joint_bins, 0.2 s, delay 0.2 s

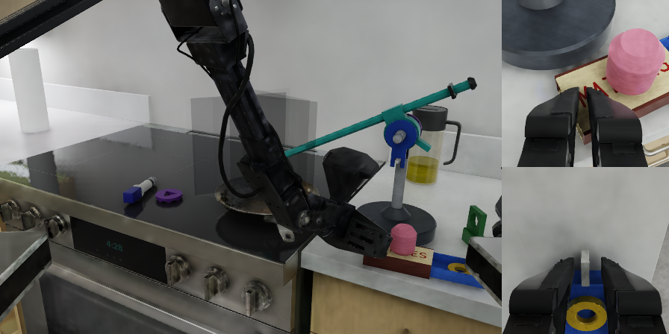R joints -17 37 36 3 16 95, 295 -375 20, 0 0 -100, -91 43 0, 20. L joints -55 61 0 -2 -36 3, 373 -197 36, 54 -71 -46, -79 -61 0, 5. Camera -290 7 397, 94 0 -33, 0 -100 0

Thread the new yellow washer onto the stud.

131 116 130 128 138 110 87 128 128 128 128 128 128 15
